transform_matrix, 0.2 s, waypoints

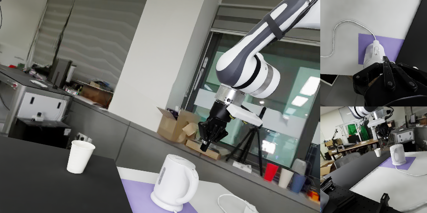R 591 -90 273, 17 0 -99, -4 100 -1, 0. Camera 53 409 367, 88 -47 -1, -43 -84 33
matrix: -0.985 -0.041 0.167 0.591 -0.041 0.999 -0.001 -0.090 -0.166 -0.008 -0.986 0.273; gripper: 0.000

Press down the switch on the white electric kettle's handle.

matrix: -0.985 -0.039 0.165 0.584 -0.040 0.999 -0.001 -0.096 -0.165 -0.008 -0.986 0.247
